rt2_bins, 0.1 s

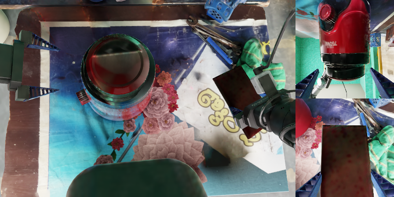R 284 -353 179, 49 21 -85, 39 -92 0, 87. L 397 133 209, -7 -88 -47, 100 -8 0, 103. Camera 148 -13 977, 20 -10 -98, -10 -99 8

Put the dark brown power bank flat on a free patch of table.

0 119 126 121 128 128 128 77 128 128 128 128 128 128 0
